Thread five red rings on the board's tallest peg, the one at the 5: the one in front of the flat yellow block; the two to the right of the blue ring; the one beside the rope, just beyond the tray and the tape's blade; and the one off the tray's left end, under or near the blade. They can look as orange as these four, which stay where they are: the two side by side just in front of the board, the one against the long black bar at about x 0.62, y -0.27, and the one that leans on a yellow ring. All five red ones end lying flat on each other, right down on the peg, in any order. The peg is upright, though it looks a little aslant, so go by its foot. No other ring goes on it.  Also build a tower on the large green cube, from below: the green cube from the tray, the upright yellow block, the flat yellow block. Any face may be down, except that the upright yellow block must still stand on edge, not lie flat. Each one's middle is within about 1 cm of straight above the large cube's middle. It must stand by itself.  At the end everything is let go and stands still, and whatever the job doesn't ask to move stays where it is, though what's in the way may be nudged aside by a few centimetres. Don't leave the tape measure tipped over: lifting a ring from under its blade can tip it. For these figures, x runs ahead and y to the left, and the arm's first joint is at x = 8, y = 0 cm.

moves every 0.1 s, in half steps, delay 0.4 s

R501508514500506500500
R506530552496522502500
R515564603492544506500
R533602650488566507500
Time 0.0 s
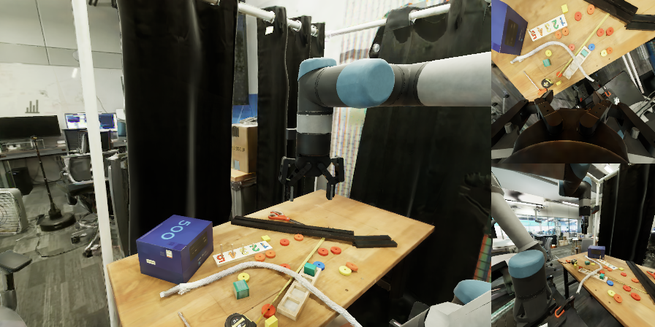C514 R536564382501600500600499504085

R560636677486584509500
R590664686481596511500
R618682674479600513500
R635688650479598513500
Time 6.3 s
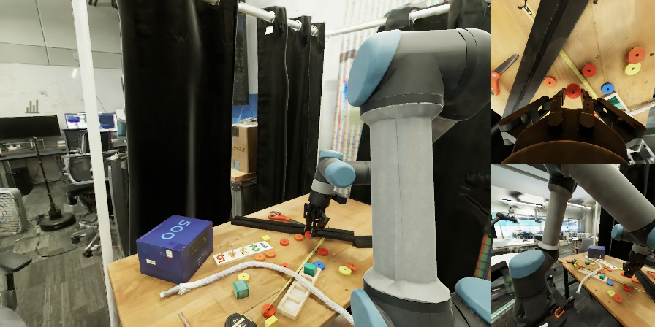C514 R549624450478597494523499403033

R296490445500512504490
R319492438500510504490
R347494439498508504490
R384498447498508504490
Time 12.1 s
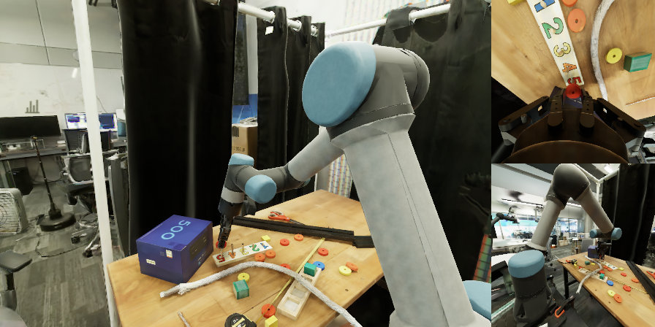C514 R476623433474596497508499400033

R500524500
R500534500
R500534500
R500534500
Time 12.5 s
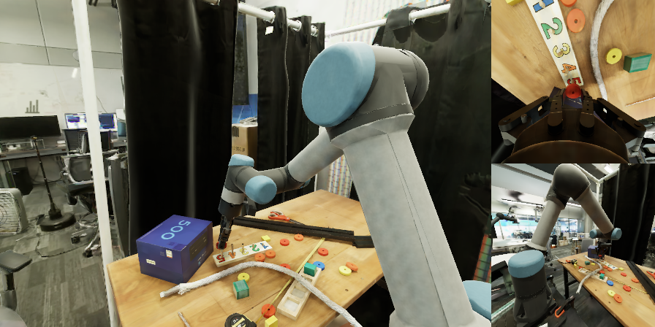C514 R476624433474596497508499400033

R500534500
R502528500
R502516498
R500506498
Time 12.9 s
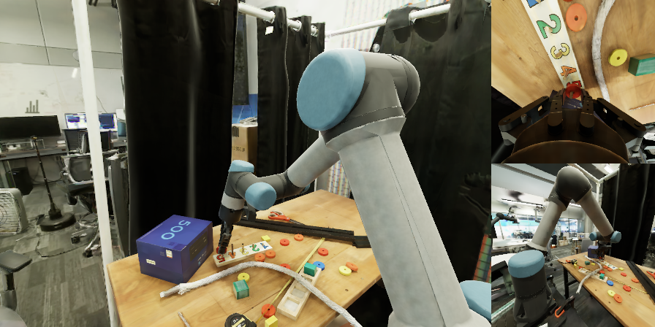C514 R476630433474596497508499400033

R500500500
hold
R500498502500500500514
R500498502500500500508
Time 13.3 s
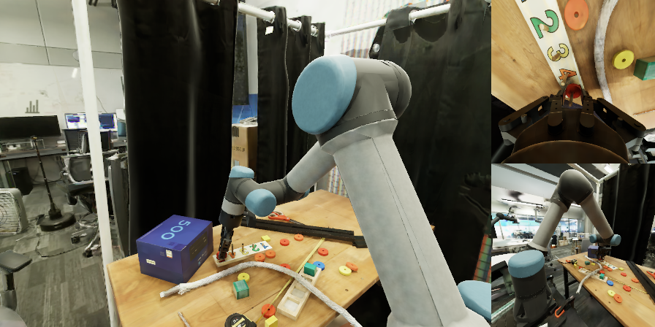C514 R476633433474596497508499400033

R500486502500500500508
R500474502
R500464502
R500462502
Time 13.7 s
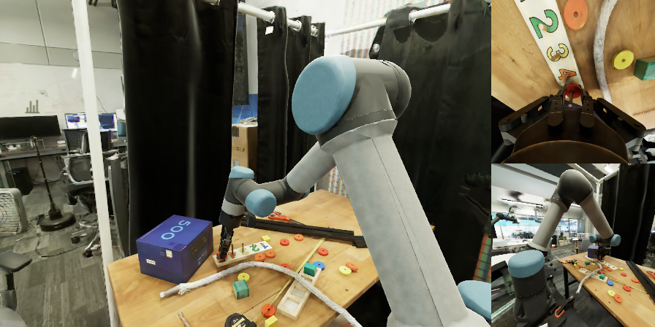C514 R476633432474596497508499400040

R500472502
R500470504
R498468504
R498458504
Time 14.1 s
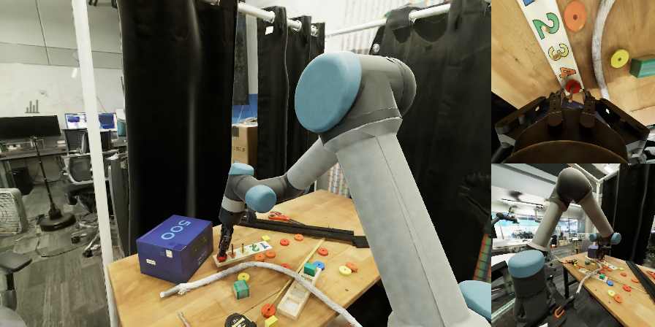C514 R477629432474597496508498400041

R498458504
R500468504
R500480504
R500490502
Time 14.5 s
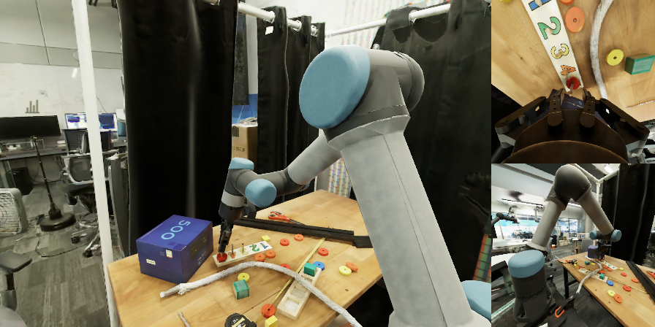C514 R477625432474597496508498400041

R498492502
R498492502
R500496502
hold
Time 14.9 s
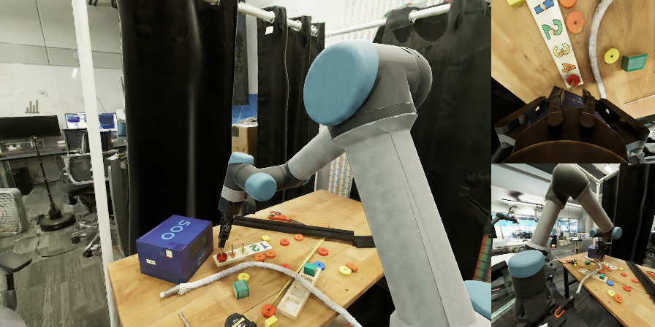C514 R477622432474597496508498400041

hold
R523502517
R589512558
R676522602500502498500
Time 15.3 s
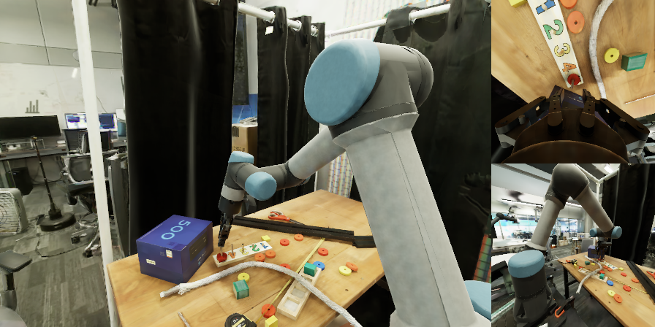C514 R477621433474596497508499400041

R745532621
R765532606500504500500
R741530575
R666522540
R577512514
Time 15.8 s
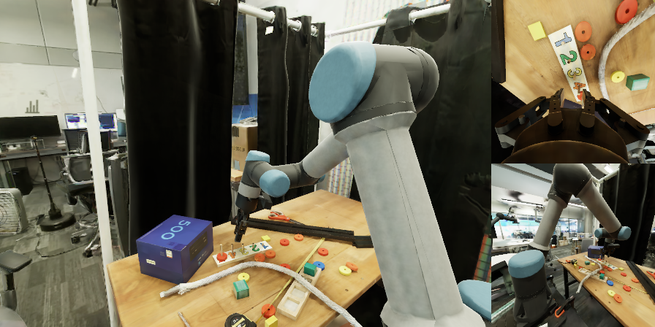C514 R502624448475597498507499400041

R518504499
R500502496
R500504496
R500504496
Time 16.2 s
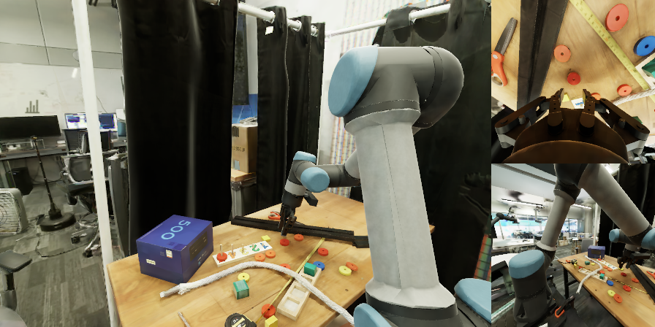C514 R535628458474597498506500400041

R500504496
R500502498
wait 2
R500524500
R500564500
R500580500
R500554500
R500518500
hold
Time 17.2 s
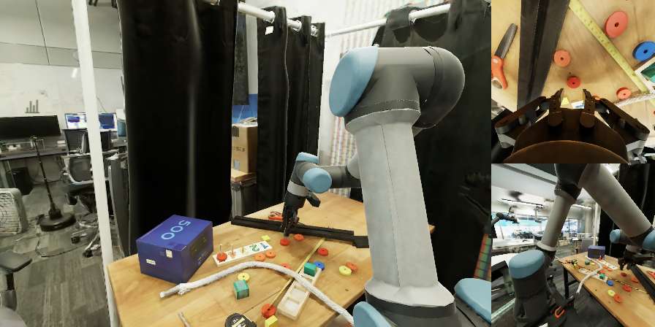C514 R535631458474597498506500400041

hold
hold
R500502500500500500484
R500500500500500500484
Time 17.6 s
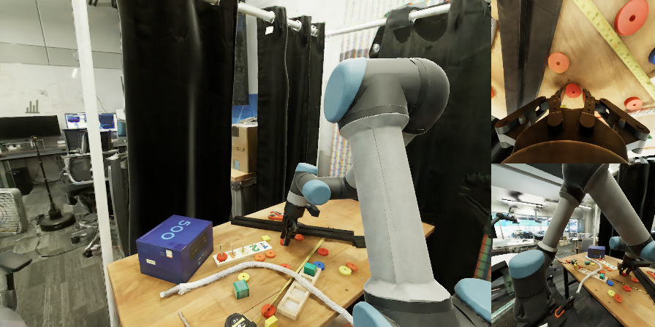C514 R535638458474597498506499400041

R500500500500500500484
R502496498500500500492
R500498500500500500492
R500496500500500500492
R500486500
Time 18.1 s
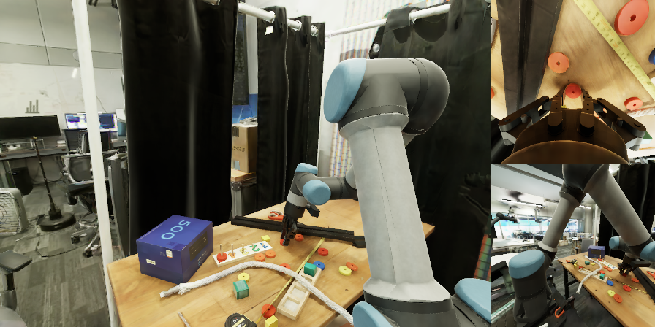C514 R535638458474597498506499400033

R500474500
R500464502
R500462504
R500470504
R500470504
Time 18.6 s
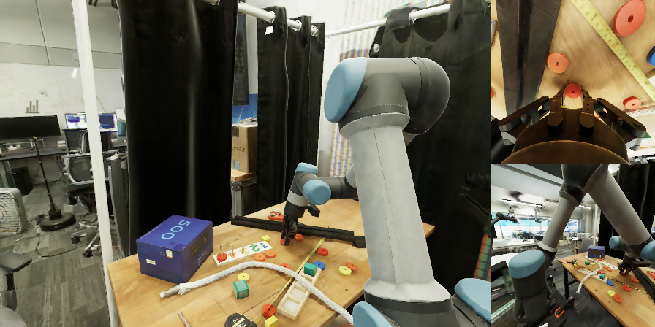C514 R536637457474597497506499400033

R500466506
R500458506
R500456506
R500468506
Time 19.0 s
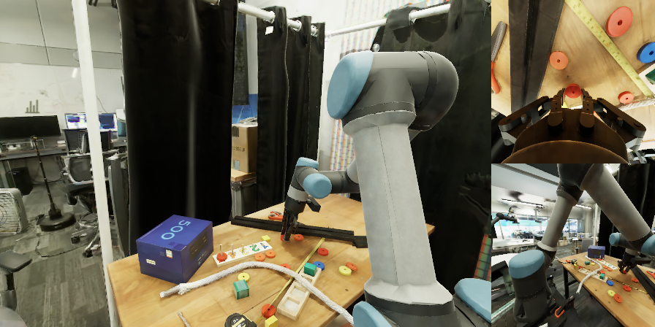C514 R536632457474597497506499400033

R500480506
R500490506
R500492506
R500492506
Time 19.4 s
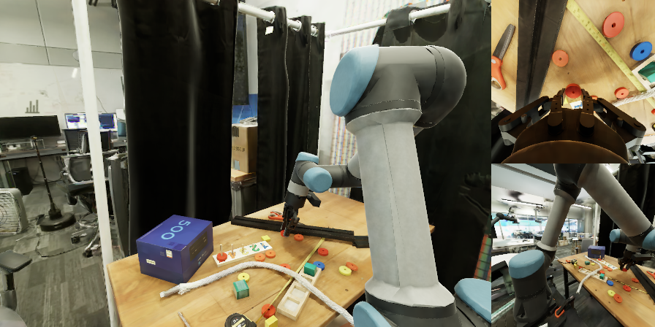C514 R536627457474597497506499400033

R500494502
R500496502
hold
hold
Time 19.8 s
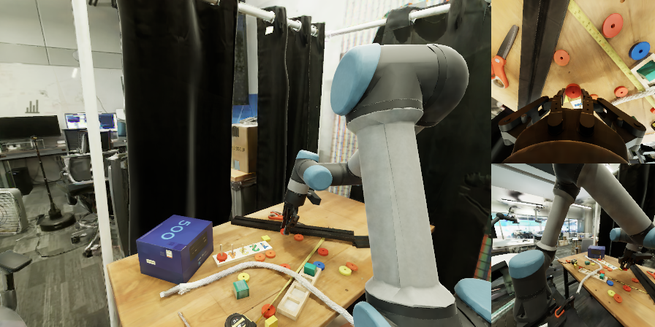C514 R536626457474597497506499400033

hold
R472498493
R403494478
R314488448500498498490
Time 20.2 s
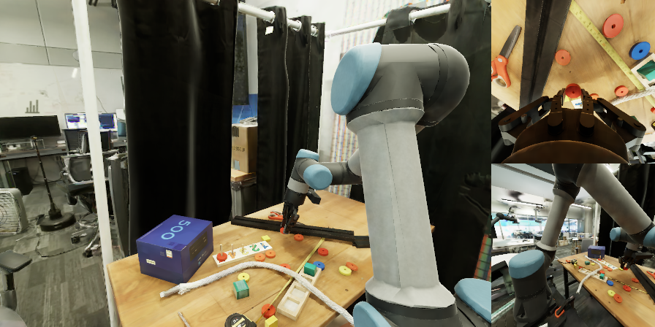C514 R536625458474597498506499400033

R250484415
R235482384500496500490
R267484377
R340490405
R426496453
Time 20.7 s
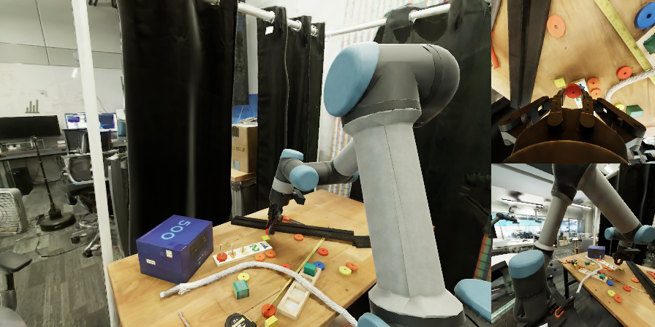C514 R509623450475597498507499400033

R480502489
R500504500
R500504500
hold
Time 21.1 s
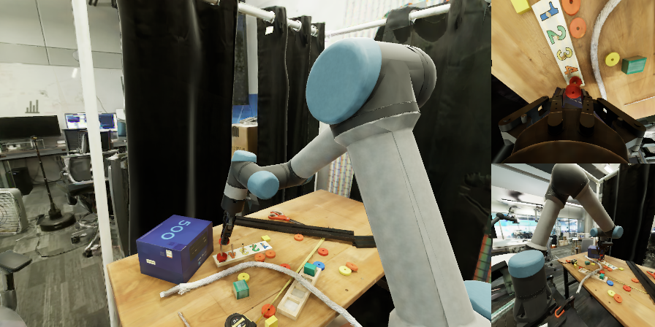C514 R476620432474597497508499400033

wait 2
R500508498
R500520498
R500524498
R500518498
R500508498
R502504496
R502504496
